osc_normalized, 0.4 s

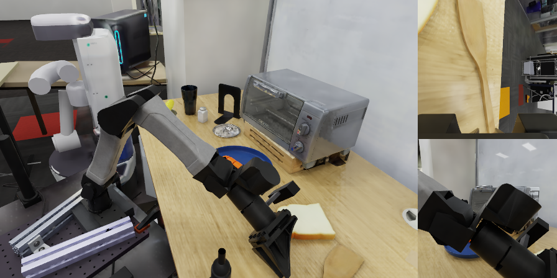R 147 -533 48, 5 -83 -55, -19 -55 81, 22. Camera -186 -650 562, 61 60 -52, 70 -71 0

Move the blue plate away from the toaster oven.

[0.225, 0.500, 0.102, 0.530, -0.349, -0.199, 0.40]
